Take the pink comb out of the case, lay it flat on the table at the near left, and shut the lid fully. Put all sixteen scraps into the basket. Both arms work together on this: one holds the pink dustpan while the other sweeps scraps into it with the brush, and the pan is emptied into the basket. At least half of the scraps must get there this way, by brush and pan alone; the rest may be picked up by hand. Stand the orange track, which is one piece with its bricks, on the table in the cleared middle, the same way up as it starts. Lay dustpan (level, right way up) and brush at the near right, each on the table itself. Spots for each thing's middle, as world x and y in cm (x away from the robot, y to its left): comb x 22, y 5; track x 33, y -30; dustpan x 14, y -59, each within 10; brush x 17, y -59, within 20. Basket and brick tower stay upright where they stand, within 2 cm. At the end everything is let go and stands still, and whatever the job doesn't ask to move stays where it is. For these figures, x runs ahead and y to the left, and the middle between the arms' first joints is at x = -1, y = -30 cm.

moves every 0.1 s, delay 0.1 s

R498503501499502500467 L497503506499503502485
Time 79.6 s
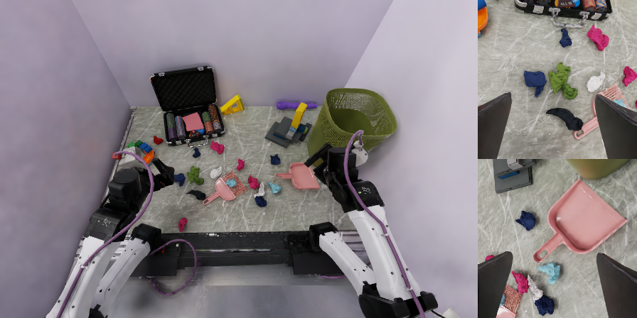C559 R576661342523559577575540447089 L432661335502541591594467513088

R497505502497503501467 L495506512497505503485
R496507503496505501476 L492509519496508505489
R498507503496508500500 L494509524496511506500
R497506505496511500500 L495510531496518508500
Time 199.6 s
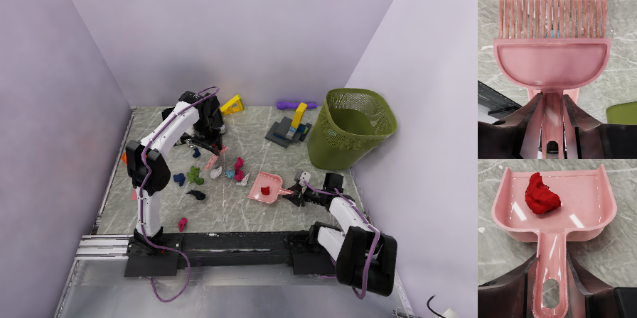C559 R550701332417539539543500590026 L480676363511599497540499592022

R499497501
R499497502
R500498502
R500498502
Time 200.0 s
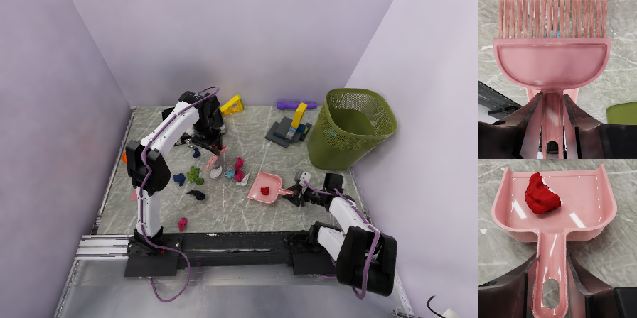C559 R550701331416538539542500591026 L480676363511599497540499592022

R500498502
R500499502
hold
hold
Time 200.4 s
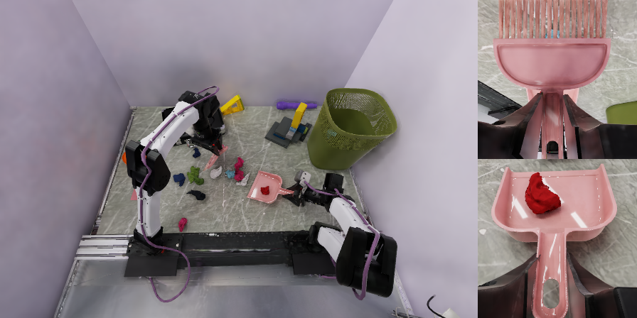C559 R550700332416537539542499591026 L480676363511599497540498592022

hold
hold
hold
hold
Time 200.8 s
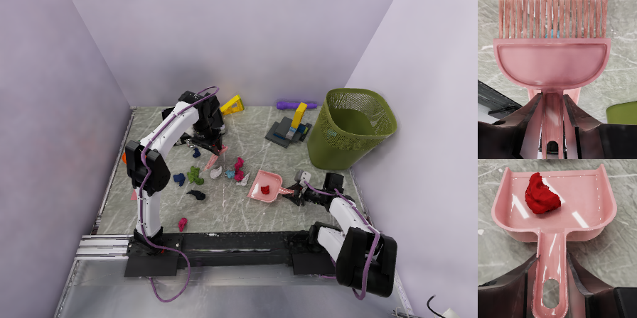C559 R550700332416537540542498591026 L480676363511599497540498592022

R501502499 L498500501500500498490
R501503499 L496499502499500496490
R500504500499500499490 L492502504497501492490
R500505499 L490505507496501487490
R500504500 L489509507494503483490
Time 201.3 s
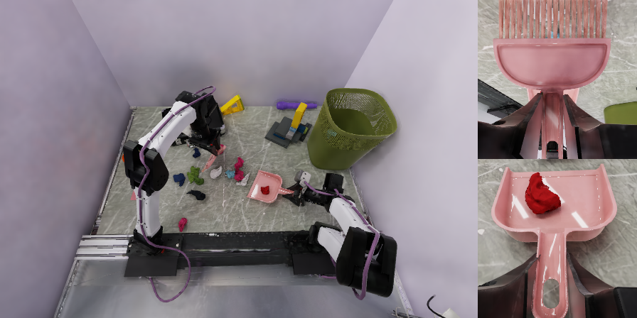C559 R550700332416537540542498591026 L478676364514599495537500593022

R501503500 L490512507493504481490
R501502500 L492510508494505479490
R501502500 L494511507494505477490
R501502500 L494514506493506477490
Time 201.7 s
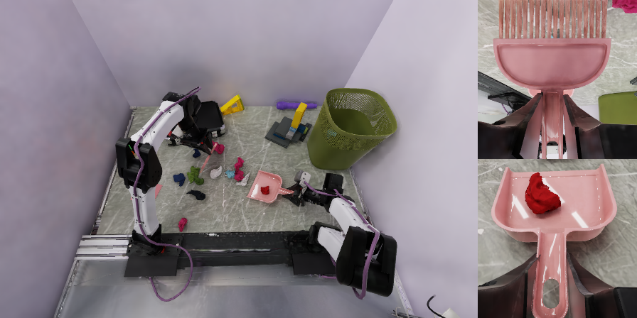C559 R550701332416537540542498591026 L471679366528595490535500594022

R501502500 L493517506491506477490
R501502500 L500518503491506478490
R501502500 L506518499491505478490
L524509488495505483490
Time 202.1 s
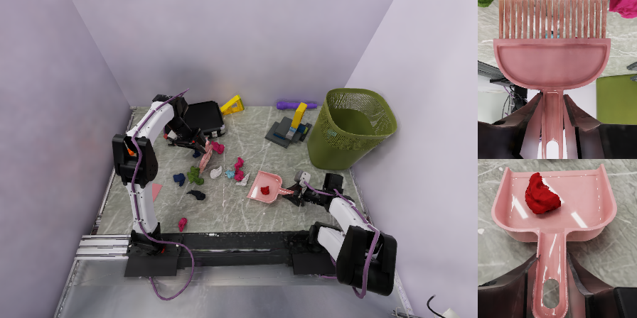C559 R550701332416537540542499591026 L466682369545588484535499593022

L538501481498505487490
L537497483500504491490
L542492482502503494490
L543492482501500495490
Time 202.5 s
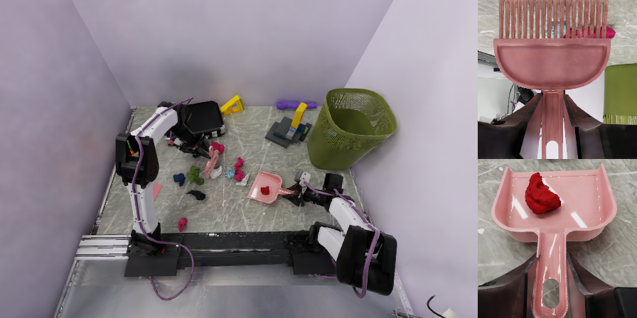C559 R550701332416537540542499591026 L473685364551583479539499592022

L535494487500499495490
L538494486500498495490
L541495487500498495490
L536496487499498495490
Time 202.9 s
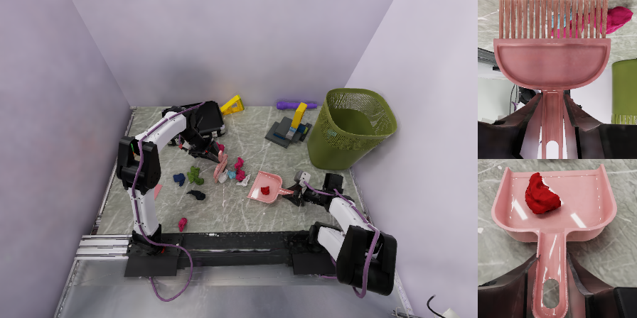C559 R550701332416538540543499590026 L483684358552583480540497592022

L541494487499499495490
L544494487499499495490
L546498487498498495490
L546501487497498496490
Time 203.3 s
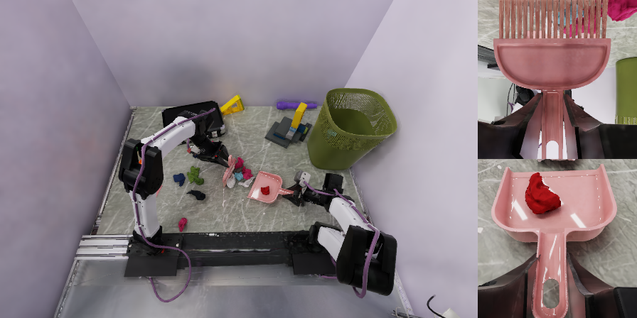C559 R550701332417538540543499590026 L493684354552583480540498592022

L548498489498499495490
R500500500499500499490 L549493493500498495490
L549493494499498495490
L549494495499499495490
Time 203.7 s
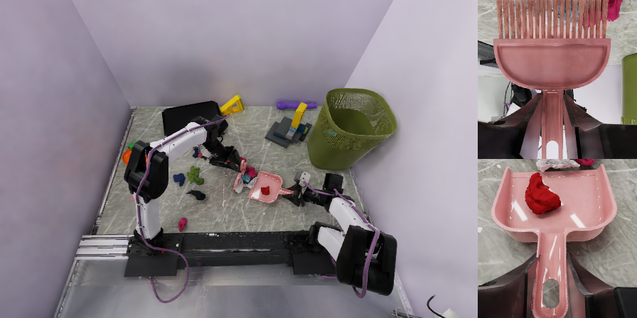C559 R550701332417539540543499590026 L505684348552583479540498592022

L546496496498499493490
L544501493496500491490
L537503493494500490490
L533502493493500489490
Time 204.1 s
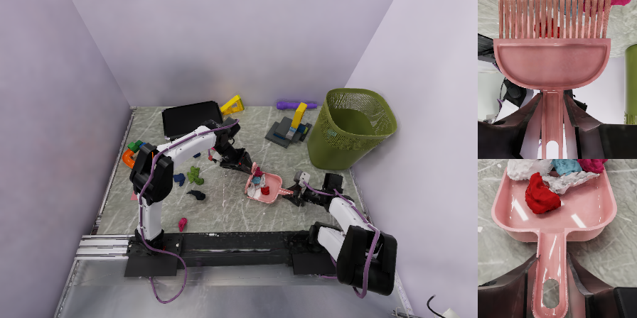C559 R550701332417539540542499591026 L516682345555581479540497592022

L527497496495501491490
L523494498497501494490
L515490499499502497490
L509484501500502498490
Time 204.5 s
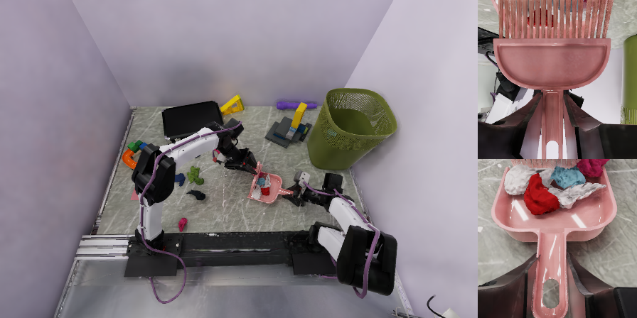C559 R550701332417539539542499591026 L520681345559578479538496593022

L496480505501502500490
L486481506
L479483508501501501490
L482486507
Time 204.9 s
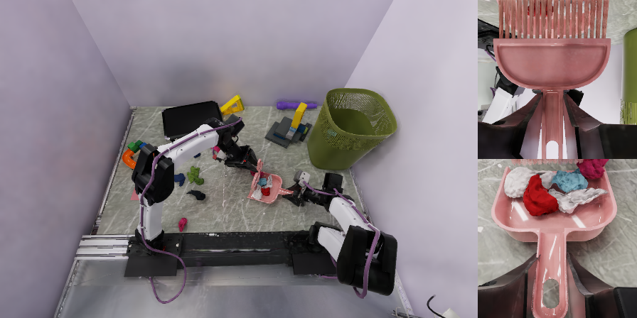C559 R550701332417539539542499591026 L519677346558579479538497593022

L484486505502502500490
L488486502503504500490
L489488502502504500490
L489489504502503500490
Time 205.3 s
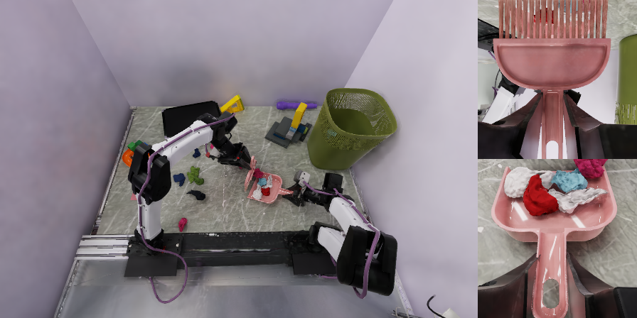C559 R550701332417539539542499591026 L513676347556580478537500593022

L490490504502503499490
L492490503502503499490
L493490503503503499490
L493489503503503499490
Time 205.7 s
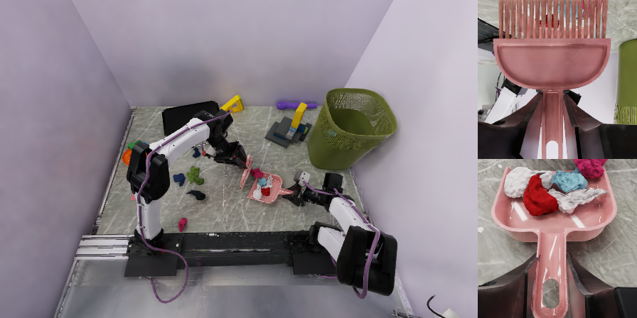C559 R550701332417539539542499591026 L509676348554581477537501593022

L495489504503503499490
L497489503503503498490
L500489503503503498490
L502491502503503497490
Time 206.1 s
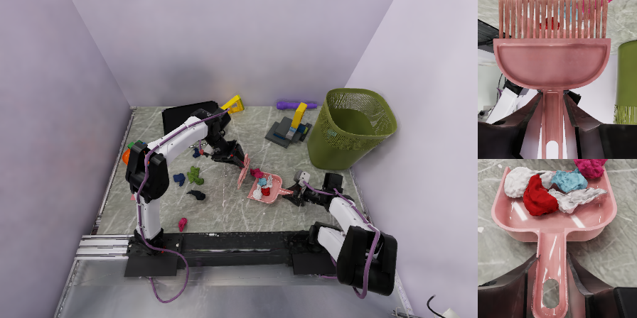C559 R550701332417539539542499591026 L507675349554581478537501593022

L502491502503502497490
L503491502503502497490
L503491502502502497490
L502492502502502498490
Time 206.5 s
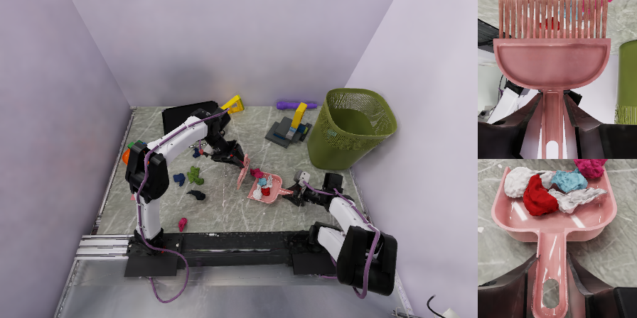C559 R550701332417539539542499591026 L506675349553582478538501593022

L502493502502501498490
L501497500
hold
hold
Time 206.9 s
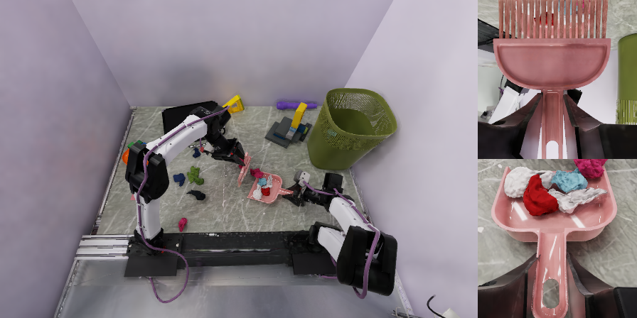C559 R550701332417539539542499591026 L507673350554581479539498592022

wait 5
L500501499
L500502499
L500502499
L500502499
L500502499
L500502500
hold
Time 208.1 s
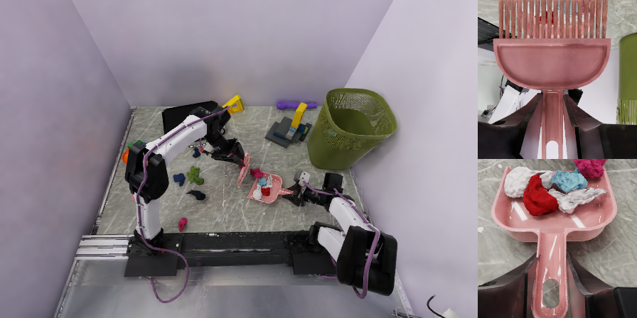C559 R550701332417539539542499591026 L507673349555581479539498592022

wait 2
R500501501 L503495507500503500490
L506489515501506499490
R500502501 L508498523501510499490
R500502501 L507516527500513500490
R500502501 L502541513497511502490
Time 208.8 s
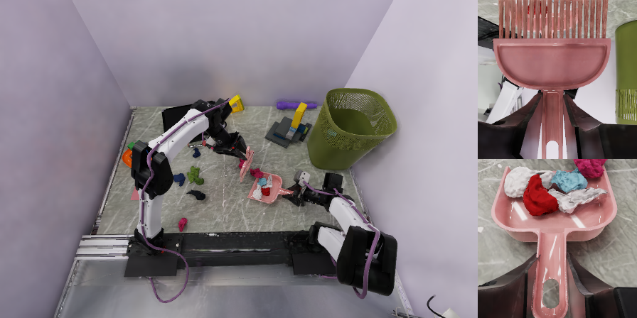C559 R550701332417539539542499591026 L509668355556580480543493590022

R500502500 L498554501495508503490
R499502500 L497544494496505502490
R499502499 L510526489500501500490
R499502499 L522511486503497498490
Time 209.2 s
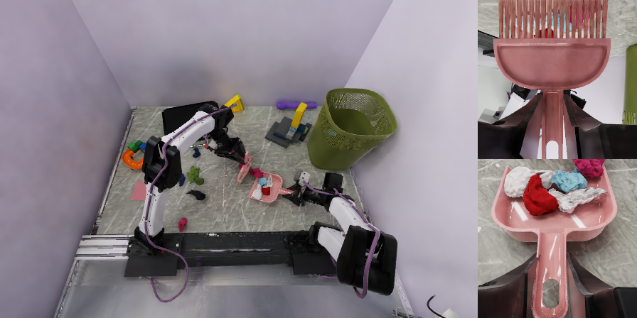C559 R550701332417539540543498590026 L508681355552581471548501588022

R499502498 L531504479502495496490
R499502498 L536493476502493494490
R499502498 L533491483501493492490
R499502498 L528492491499493490490
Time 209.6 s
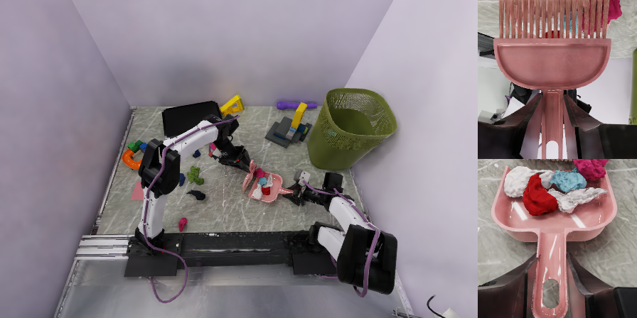C559 R550701333417539540543498590026 L514684347554580472546500589022

R499502497 L522494498498494488490
R499502497 L519494499497495488490
R499502497 L519493497497497487490
R499502497 L519491496497498487490
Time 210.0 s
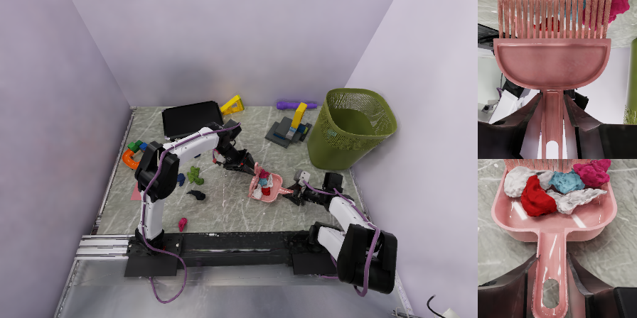C559 R550702333417539540543498590026 L519684345561574473541500591022

R499501497 L518489498499499490490
R499501498 L517486501501499494490
R499501498 L512484504503501498490
R499501498 L508483506504502502490
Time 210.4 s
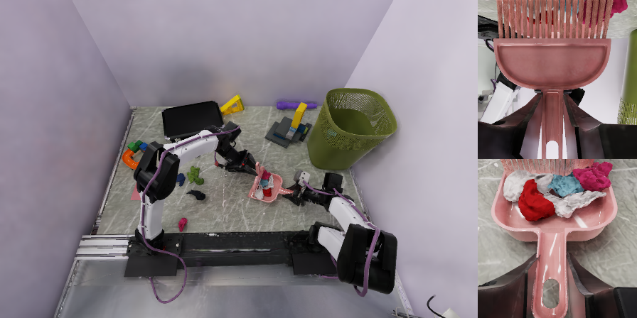C559 R550702333417539540543498590026 L521683344566569472538501592022

R499500498 L497478514506504504490
L487482518506505507490
L479492519505506510490
L480507514502504511490
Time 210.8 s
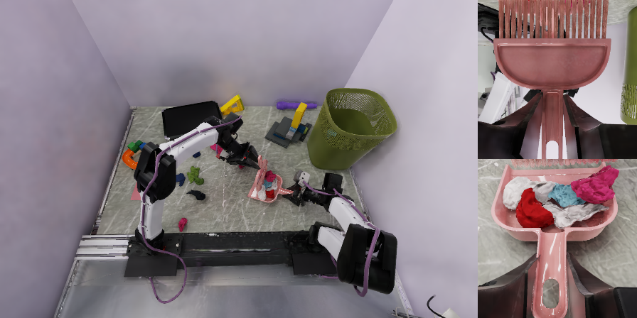C559 R550702332417539540543498590026 L521672348567570475541494591022

L480514509500505512490
L483515505500505511490
L485510507501505510490
L485508510502504508490
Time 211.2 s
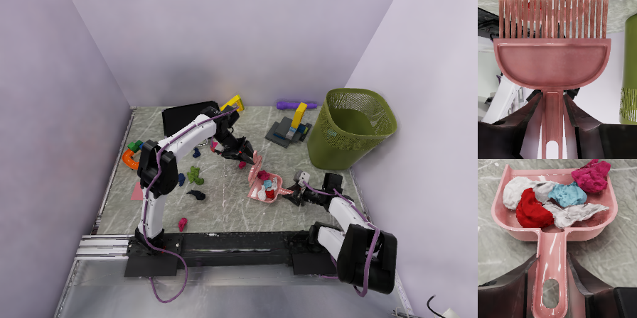C559 R550702332417539540543499590026 L516672351561575473544497590022

L487509509501504508490
L488510508501504507490
L490511507501504508490
L489511507501504507490
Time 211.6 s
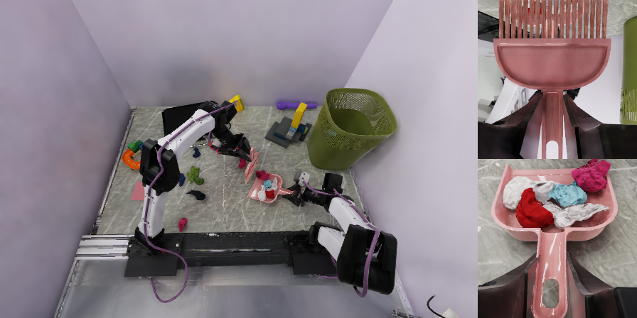C559 R550702332417539540543499590026 L513670353558577473546496589022

L490510507501503507490
L492511506500502506490
L494512505500502506490
L497512504500502505490
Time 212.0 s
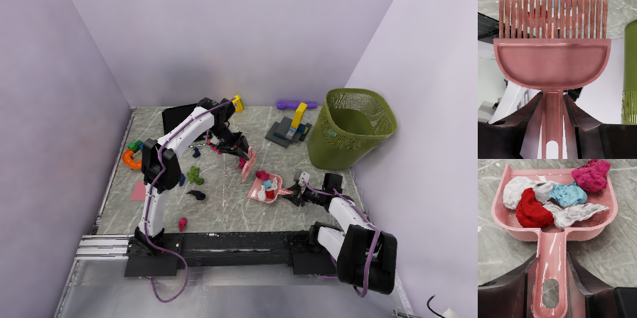C559 R550702332417539540543499590026 L511670354556578472548497588022

L498512504500502504490
L498512504501501504490
L498512504501501504490
L498511504501501503490
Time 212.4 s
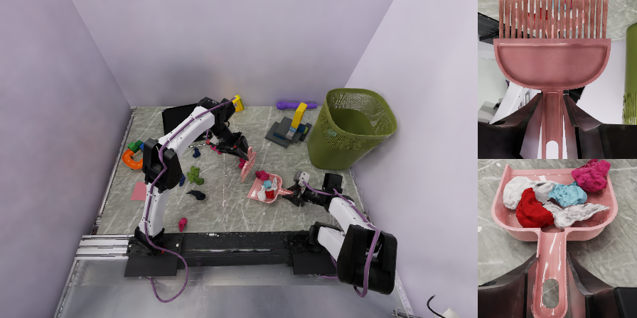C559 R550702332417539539543499590026 L511670354554579472548498588022

L499508503
L500503502
hold
L500497500
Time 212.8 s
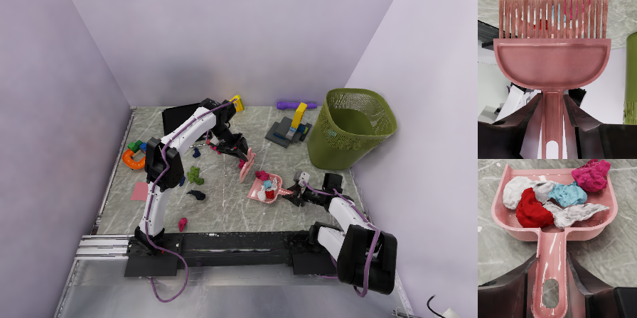C559 R550702332417539539543499590026 L510673355552581472549499587022

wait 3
R500496501502501501490 L496499499
R500491502503502502490 L492499499500499500490
R499483504506504506490 L484499499500498501490
R499474507509507509490 L478498498500497501490
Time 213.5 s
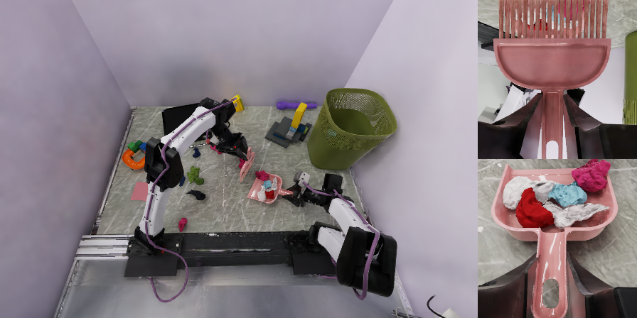C559 R550701331417539540543499590026 L509673356552581472549499587022

R497463511511510512490 L470493498502496501490
R496451516514512514490 L465486499504495500490
R497457516512509512490 L474485499505497499490
R496454517510510510490 L475487499505497499490
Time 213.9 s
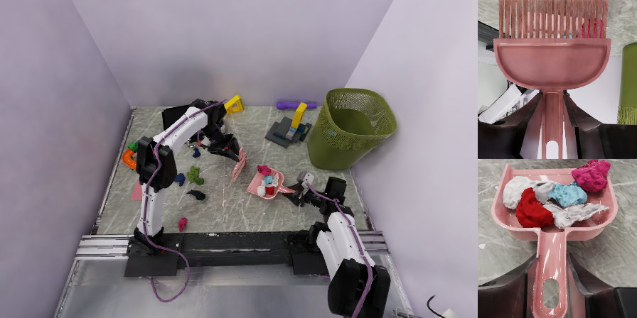C559 R549694333419529551552494585026 L500674356551581472544503590022

R495453517507511509490 L476492497504498499490
R494449519507514508490 L471495495503497500490
R500456520508514505490 L477494497503497500490
R504452524507517504490 L476492497504497500490
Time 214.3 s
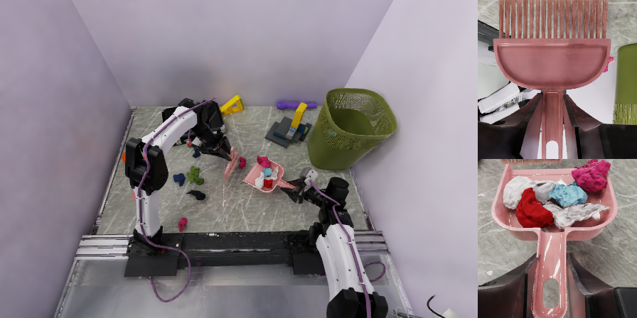C559 R545684334420520557557495582026 L492673355552582475541502591022

R507446527507519504490 L476493495504498500490
R507433529510521503490 L471495492504497501490
R506440524511518503490 L475495494503497501490
R510442524510519503490 L475494493504497501490
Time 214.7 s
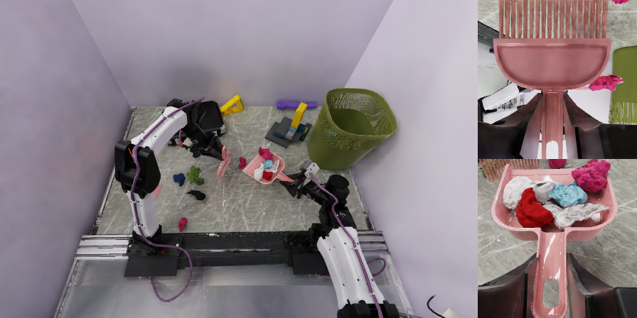C559 R544674337425518564565497576026 L485672355552582478537501593022

R512443524508520503490 L475495491504498500490
R512434524509520503490 L471497488502497501490
R511441522509517503490 L476497491503498501490
R514442522508517503490 L477497490503497501490
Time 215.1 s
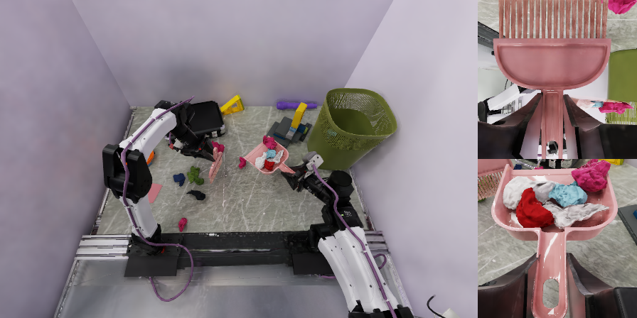C559 R544662340432515572572495569026 L477671353552583482533500594022

R515443521507518503490 L476499485502498501490
R514435521507518503490 L472500482501497501490
R512440518509514503490 L477498487502497501490
R515440518509515503490 L478499485502497501490
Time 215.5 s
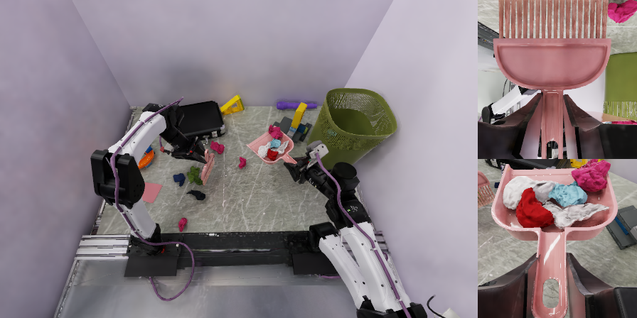C559 R545651344440515578579495562026 L469671350552584485529499596022

R517440517508515503490 L478500482501497501490
R517434518508516503490 L474502478501497502490
R515439516509513503490 L479500483501497502490
R518440515509514503490 L480501481501498502490
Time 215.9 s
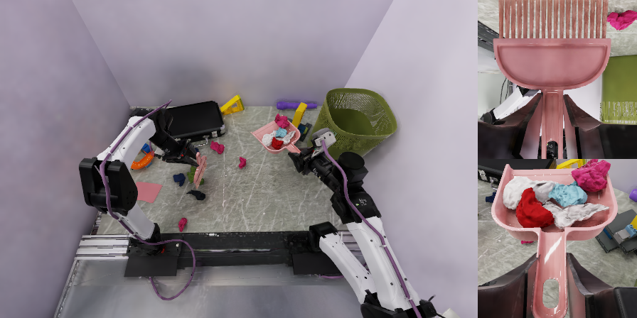C559 R547640347447515583584495555026 L462671347552584488525499597022

R521442515508514502490 L481502478500498501490
R525435517508516502490 L477505473499497502490
R521442515509514503490 L481503478499497502490
R529446516508516503490 L483503477500497502490
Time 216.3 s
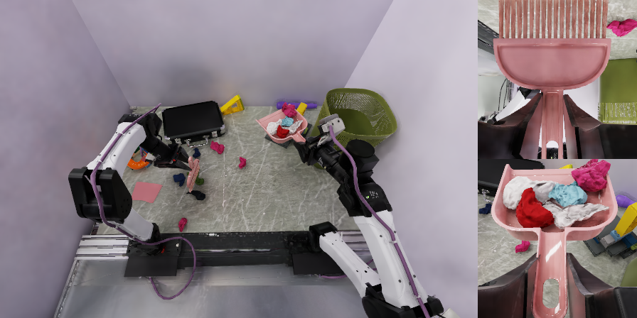C559 R549629350453516587587494549026 L455671342552585491520498598022

R535451517507517502490 L485504476499498501490
R542445518507519502490 L482506472498497501490
R534448515510516502490 L486504479
R536456514509515502490 L489504480499498501490
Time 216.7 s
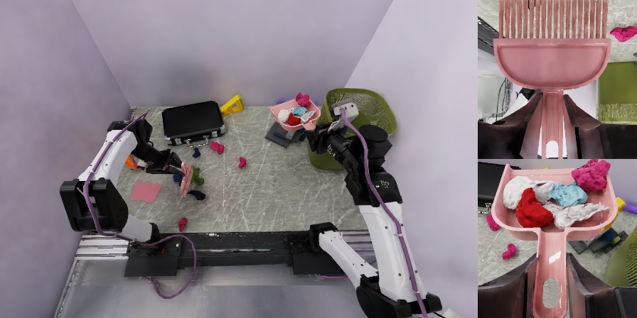C559 R557621354464518592593495538026 L450671337551586494516497599022

R540463513508515501490 L490505480
R550461517508517501490 L489506477498498501490
R537461513509513501490 L491505481
R535466512509511500490 L493504483
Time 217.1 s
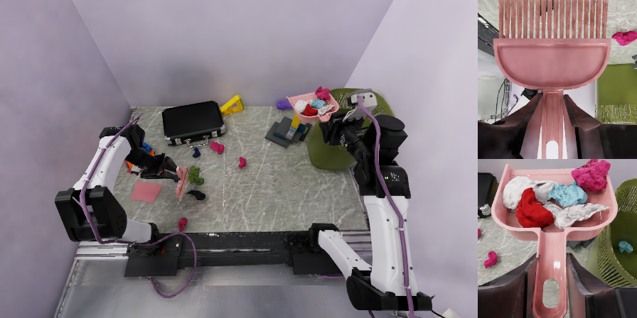C559 R569617358478520596597496523026 L446672333551586496513497599022

R536468511510510499490 L495504484498500501490
R545467514510512499490 L494505484497499501490
R539468513510511498490 L495505485497499501490
R536468513510510497490 L498504488
